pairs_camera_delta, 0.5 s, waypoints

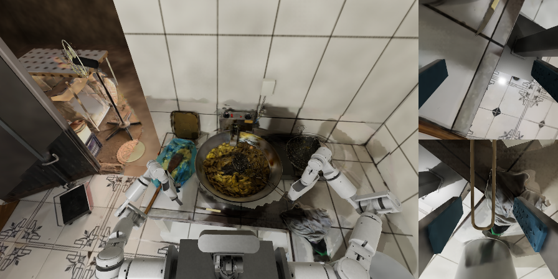R 471 324 1087, 5 68 73, 84 -42 34, 54. L -188 358 1242, 36 71 61, 29 53 -79, 94. Camera 1348, -3 -66 -75

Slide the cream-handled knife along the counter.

R: position x=+0 y=+0 z=+0 grip=+1 | L: position x=+161 y=+82 z=+87 rotation rx=+13.0 ry=+28.8 rz=+7.3
